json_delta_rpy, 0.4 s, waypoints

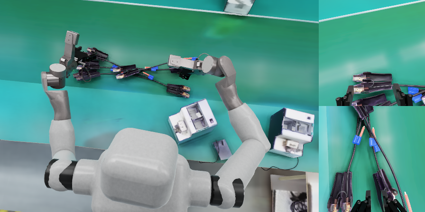R 520 -97 116, 28 47 -84, 96 -10 26, 19. L 570 345 120, 78 -20 -60, -25 -97 -1, 70. Camera -16 -40 1217, 31 2 -95, 10 -99 1

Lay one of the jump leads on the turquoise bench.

{"right": {"position": {"x": 25.4, "y": 90.0, "z": -0.3}, "rotation": {"roll": -11.1, "pitch": -6.9, "yaw": 26.5}, "grip": 0.25}}
